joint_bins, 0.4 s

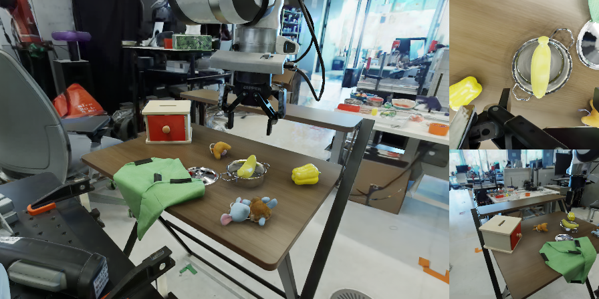R joints -12 38 15 -98 -13 135 -16, 674 10 128, -1 1 -100, -41 91 1, 88. Camera 236 -346 325, 65 65 -40, 71 -70 3

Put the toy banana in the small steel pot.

128 128 128 128 128 128 128 255
